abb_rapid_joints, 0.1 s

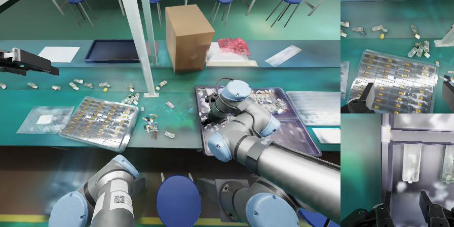R joints -55 -84 -139 -47 90 30, 354 -216 45, 0 0 -100, 8 -100 0, 39. L joints -45 -54 -111 -84 71 40, 374 374 408, 48 2 -88, 1 -100 -2, 88. Camera 125 0 640, 45 1 -89, 1 -100 0
T_ROB_R: MoveAbsJ [-54.8,-84.4,-138.9,-46.9,90.1,29.8], vmax, fine, tool0;
T_ROB_R: g_MoveTo 38.9;
T_ROB_L: MoveAbsJ [-44.8,-53.7,-110.7,-83.8,71.2,40.4], vmax, fine, tool0;
T_ROB_L: g_MoveTo 87.5;

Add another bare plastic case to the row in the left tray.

T_ROB_R: MoveAbsJ [-46.0,-86.7,-136.6,-46.8,90.0,18.7], vmax, fine, tool0;
T_ROB_R: g_MoveTo 39.3;
T_ROB_L: g_MoveTo 87.6;
